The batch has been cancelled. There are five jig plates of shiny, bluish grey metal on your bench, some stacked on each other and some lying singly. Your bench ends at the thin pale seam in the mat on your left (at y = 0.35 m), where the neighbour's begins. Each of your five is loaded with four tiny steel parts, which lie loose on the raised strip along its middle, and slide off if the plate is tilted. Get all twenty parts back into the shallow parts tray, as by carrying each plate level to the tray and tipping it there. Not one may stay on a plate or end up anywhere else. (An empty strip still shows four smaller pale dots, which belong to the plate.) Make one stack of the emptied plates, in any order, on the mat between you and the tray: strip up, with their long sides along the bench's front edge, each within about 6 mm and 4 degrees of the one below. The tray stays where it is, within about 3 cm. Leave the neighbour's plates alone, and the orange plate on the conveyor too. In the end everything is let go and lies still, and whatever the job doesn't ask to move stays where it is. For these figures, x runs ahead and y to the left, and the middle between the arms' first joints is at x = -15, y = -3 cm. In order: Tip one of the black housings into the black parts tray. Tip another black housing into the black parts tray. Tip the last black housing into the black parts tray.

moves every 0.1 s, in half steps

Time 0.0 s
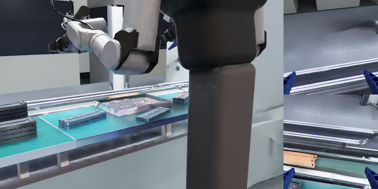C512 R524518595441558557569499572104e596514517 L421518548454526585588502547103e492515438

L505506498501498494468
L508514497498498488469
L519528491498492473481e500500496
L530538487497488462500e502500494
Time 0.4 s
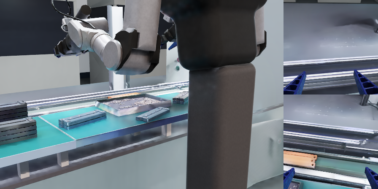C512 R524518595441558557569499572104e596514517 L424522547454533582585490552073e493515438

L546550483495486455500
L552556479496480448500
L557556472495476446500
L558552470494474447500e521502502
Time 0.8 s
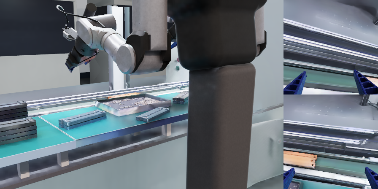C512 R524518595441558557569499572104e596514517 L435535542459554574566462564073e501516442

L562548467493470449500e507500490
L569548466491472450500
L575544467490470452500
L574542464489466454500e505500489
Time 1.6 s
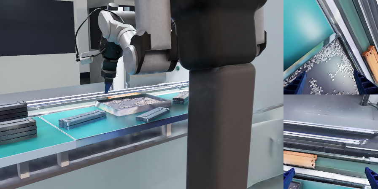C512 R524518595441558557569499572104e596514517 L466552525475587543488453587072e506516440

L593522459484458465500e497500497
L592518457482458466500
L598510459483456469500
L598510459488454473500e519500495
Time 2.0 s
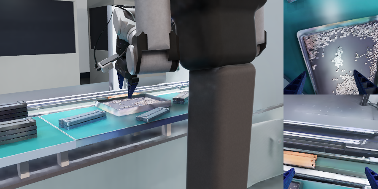C512 R524518595441558557569499572104e596514517 L486556515486596525448471581072e507516440

L559506479495478487500e513500490
L518504493
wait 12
L501498503e497500501
L508494512503500497500e491500505
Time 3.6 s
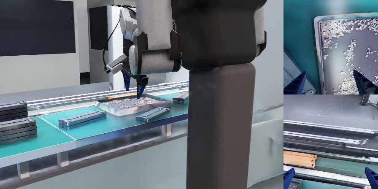C512 R524518595441558557569499572104e596514517 L491557514488597523443474578072e508516440

L517486527508500497500e482500507
L524480536510500496500e471500512
L534476543511502494500e464500517
L540474545511504494500e456498521
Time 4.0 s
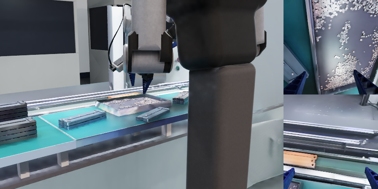C512 R524518595441558557569499572104e596514517 L497553521493595530441472576072e502516442

L547474544512504492500e451496523
L551476539511502489500e446492525
L557478531507502488500e442488530
L557482520503502488500e440484533
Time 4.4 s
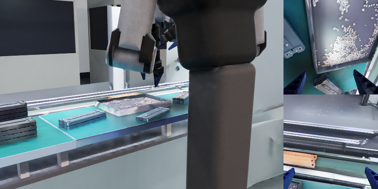C512 R524518595441558557569499572104e596514517 L509548528502593536439472574072e491514447

L553488507499502491500e438480534
L547496496495500491500e437476536
L541502485491498492500e437470536
L529508473487496495500e438466534
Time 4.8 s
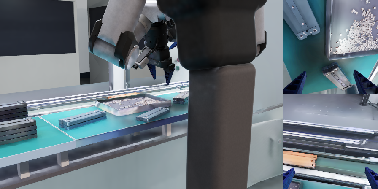C512 R524518595441558557569499572104e596514517 L520548526509595531436481574072e478509454

L517514464484492496500e440462533
L506518459481488498500e443460532
L492520457480488502500e447458532
L482518455479486504500e452456527
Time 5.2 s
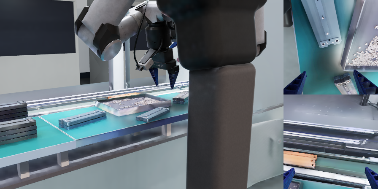C512 R524518595441558557569499572104e596514517 L521551517508598518429493570072e467501461

L475518457481482505500e456458522
L471516460482482506500e461458520
L467514460483482508500e466462518
L468510467485482509500e474466515
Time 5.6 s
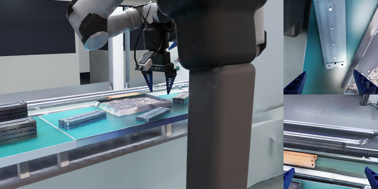C512 R524518595441558557569499572104e596514517 L516554509504600507420499561072e460493464

L472506473489486506500e479472513
L477504484491490505500e483478508
L484502491494494504500e491488505
L494500499e497494503
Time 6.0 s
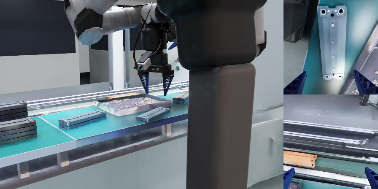C512 R524518595441558557569499572104e596514517 L513555504500600500416500554072e457489466

L496500500
hold
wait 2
L494518499
L492536499
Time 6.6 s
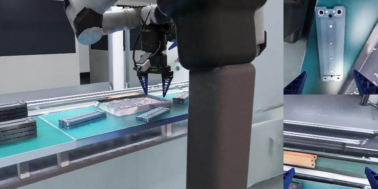C512 R524518595441558557569499572104e596514517 L512558505500600500416500554072e457489465

L492568494
L492592494500502500500e501512483
L493576491e502508490
L495546496
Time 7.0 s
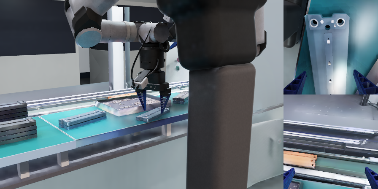C512 R524518595441558557569499572104e596514517 L510572504499600500416499555072e457492463

L500520500500500500468
L503506499500500500468
L502500501501500498480
L502500501501500498488
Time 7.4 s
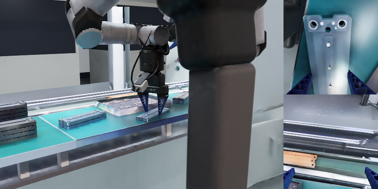C512 R524518595441558557569499572104e596514517 L510574504500600500416500555053e458492462

L502500501500500500488
L502500501500500500488
L502492501
L502482501
L502462501
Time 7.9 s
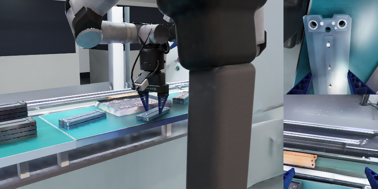C512 R524518595441558557569499572104e596514517 L510572503500600499416500555053e457492463

L500446504
L501454507
L501468507
L498484504
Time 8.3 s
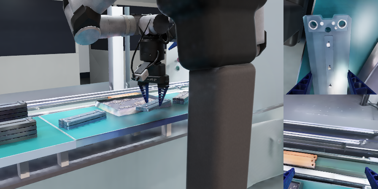C512 R524518595441558557569499572104e596514517 L510564503500600499416500555053e456489464

L498492504
L501496503
L501496503
L501496503
L501496503
hold
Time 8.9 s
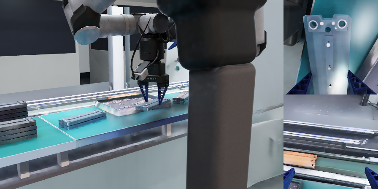C512 R524518595441558557569499572104e596514517 L510564504500600500416500555053e456489464

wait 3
L493498510500504500490
L486498522500506500490
L469498552500512500490
L454498572500518500490
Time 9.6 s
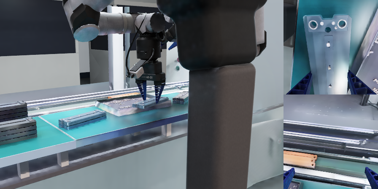C512 R524518595441558557569499572104e596514517 L507563510500600499421501562053e455486467

L442496591502518501490
L440496594502520501490
L439496598501520503490
L439496598501520503490
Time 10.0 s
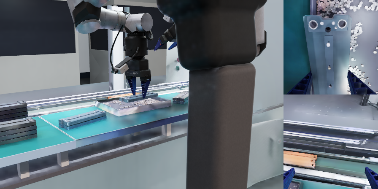C512 R524518595441558557569499572104e596514517 L495562529500600499433500575053e456480475

L446496586507516505490
L452498571513512510490
L471500542524510519490
L484502522534504527490
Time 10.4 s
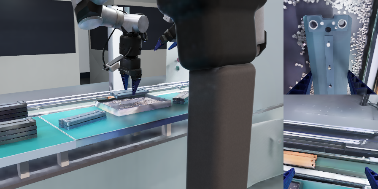C512 R524518595441558557569499572104e596514517 L486561543489598514440482578053e457478478

L502506501538504529490
L506506496539504530490
L506506492539504530490
L507508490538504529490
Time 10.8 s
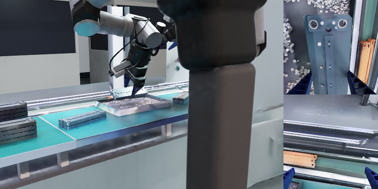C512 R524518595441558557569499572104e596514517 L486561545467584544449445567053e457484473

L507508490536502528490
L504508491534502527490
L504510491522502520490
L500512489512500514490
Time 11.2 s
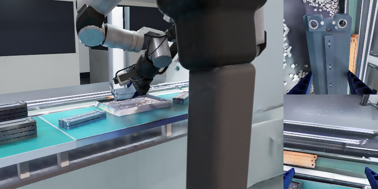C512 R524518595441558557569499572104e596514517 L487561544455566561461425553053e462491470

L497504497506500507490
L498506495
hold
hold
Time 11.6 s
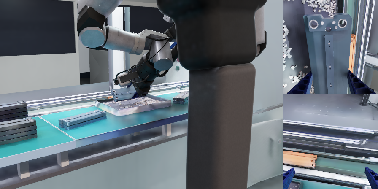C512 R524518595441558557569499572104e596514517 L486561544454564561462423552053e463492470

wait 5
L504500495495500496490
L508500491492500492490
L521496485483500484490
L530496476471500477490
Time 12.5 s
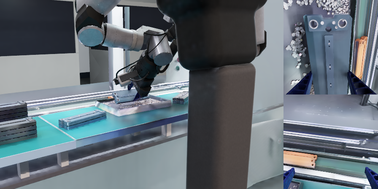C512 R524518595441558557569499572104e596514517 L489563539460575552456434561053e461491470

L538492473467498471490
L541492470463498469490
L544492469460500466490
L542490468460498466490
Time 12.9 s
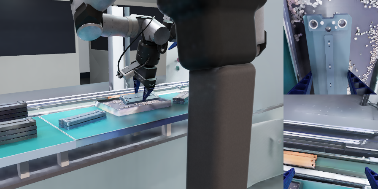C512 R524518595441558557569499572104e596514517 L498564530480594526444467576053e458486472

L537492468461496468490
L538494466462498471490
L546496454474498478490
L551498441484498487490
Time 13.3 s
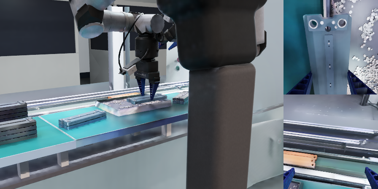C512 R524518595441558557569499572104e596514517 L506563521497600503439496579053e458485474

L556510428491500492490
L552520433
L538538451
L522550473
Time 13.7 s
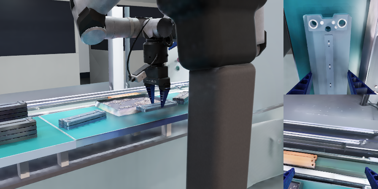C512 R524518595441558557569499572104e596514517 L514569510499600501439499579053e460490470

L508540491
L504524495
L504510500
L503504497
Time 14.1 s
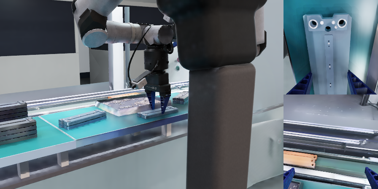C512 R524518595441558557569499572104e596514517 L515573509499600500439499579053e461492469

L503500497
hold
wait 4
L502500501500500500520
L502500501500500500520
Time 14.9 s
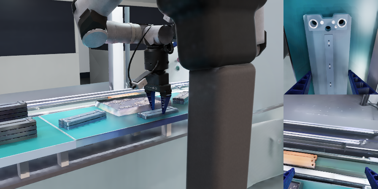C512 R524518595441558557569499572104e596514517 L515573509499600500439499579063e461492469

L502500501500500500514
L500498500
L500484500
L500472500
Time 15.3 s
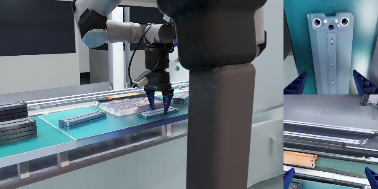C512 R524518595441558557569499572104e596514517 L516572509500600500439500579071e461491469

L488446502
L480426496
L452440486502496501500
L424462474502494501500
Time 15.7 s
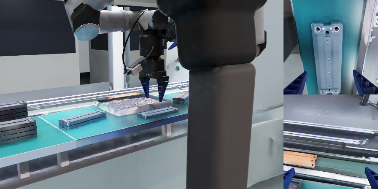C512 R524518595441558557569499572104e596514517 L508560506499600500438500578071e454485465

L394480457500490500500
L382486450501488498500
L374488444500488500500e440426390
L374486444500488500500e454418394
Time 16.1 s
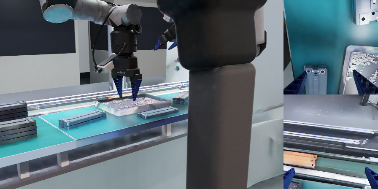C512 R524518595441558557569499572104e596514517 L483557495500600500432500573071e441472445

L373486446500488500500
L370488447499488502500
L383490453501488503500
L396492458501488503500
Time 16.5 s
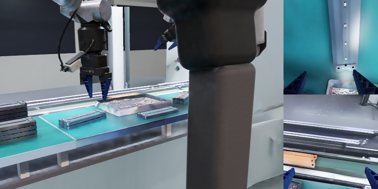C512 R524518595441558557569499572104e596514517 L459555484500600500427500568071e437456427

L428496470500492500500
L453496482
L479498493
L489500500
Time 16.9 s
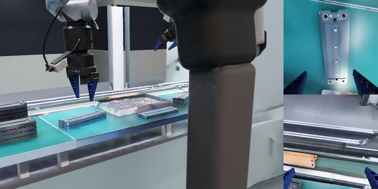C512 R524518595441558557569499572104e596514517 L451554481500600500425500567071e438452423

hold
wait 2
L495514507499498502500
L492530509
L491560507498496499500
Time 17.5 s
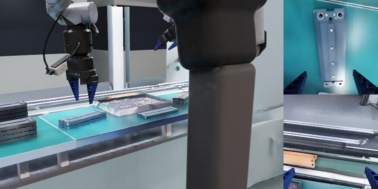C512 R524518595441558557569499572104e596514517 L450559483500600500425499566071e438455425

L490582504
L494566498
L496540494
L496518498499500502469
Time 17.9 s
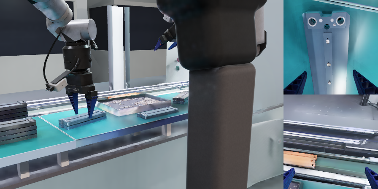C512 R524518595441558557569499572104e596514517 L449569484500600500424500565071e439463427

L499508497499500502469
L499502497500500500481
L499502497500500500488
L499502497500500500488
L499502497500498500488
L499488497
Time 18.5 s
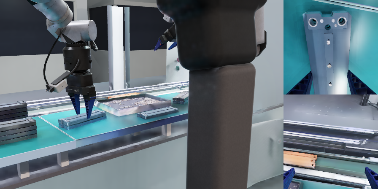C512 R524518595441558557569499572104e596514517 L449570484500600500424500565053e439463427

L501476498
L500466500
L499462506
L498476506
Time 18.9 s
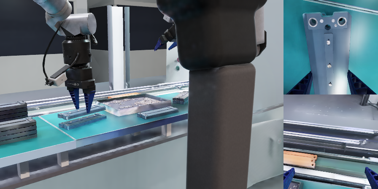C512 R524518595441558557569499572104e596514517 L449565483500600500423500564053e438459426

L499490506
L498496504
L498496504
L498496504
L499496502
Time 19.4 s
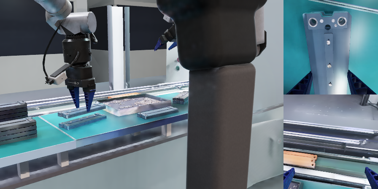C512 R524518595441558557569499572104e596514517 L449564483500600500424500564053e438459426

hold
hold
hold
L507500514500502500490
L515500526
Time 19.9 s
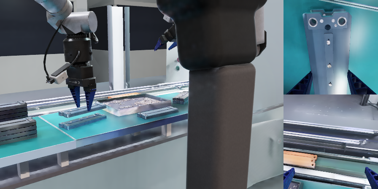C512 R524518595441558557569499572104e596514517 L451563485500600500424500565053e438460428

L534498558500508500490
L546498580499510502490
L560498599502512501490
L561500597500512500490
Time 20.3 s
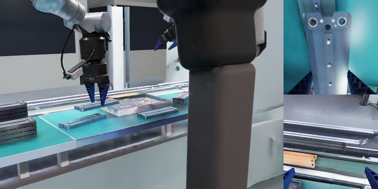C512 R524518595441558557569499572104e596514517 L461563502500600500429500570053e439468443

L559498601500512500490
L559498601500512500490
L559498601500512500490
L560498599499512502490
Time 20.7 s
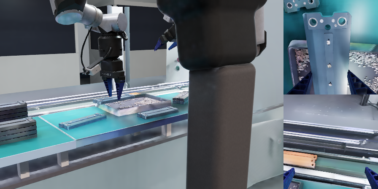C512 R524518595441558557569499572104e596514517 L475562523500600500436500576053e446474463

L553498594503510503490
L549500588507510505490
L531502561517506516490
L517502537528504525490
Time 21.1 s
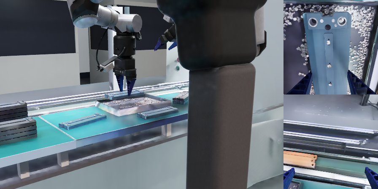C512 R524518595441558557569499572104e596514517 L482561540491599510440486579053e454477476

L512504512538506529490
L512506498541504531490
L511508489541504531490
L511506489541504531490
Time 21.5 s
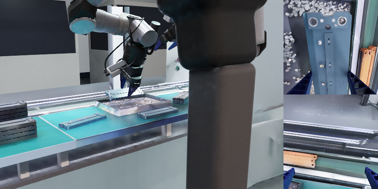C512 R524518595441558557569499572104e596514517 L482561542468585541448448568053e454482471

L511508489539504530490
L511510489538504529490
L509510489524502521490
L505512489514500513490
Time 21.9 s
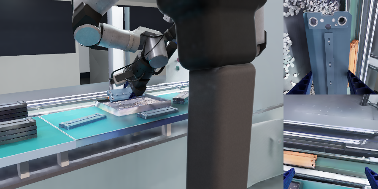C512 R524518595441558557569499572104e596514517 L483561542455566560461425553053e459491467

L499504497508500508490
L501508494
hold
hold
